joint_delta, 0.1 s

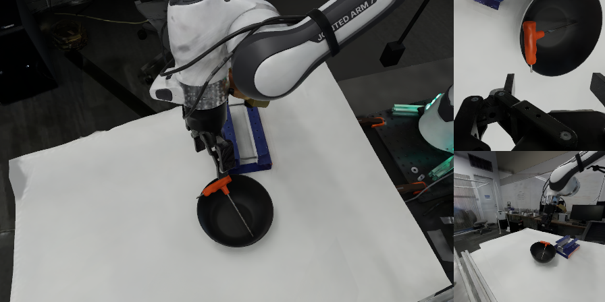R joints -3 25 5 -91 14 118 -23, 685 65 184, 2 25 -97, -30 92 24, 88. Camera 745 427 840, -13 -50 -86, -97 25 0

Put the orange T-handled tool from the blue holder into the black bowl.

R498496503496497504501501
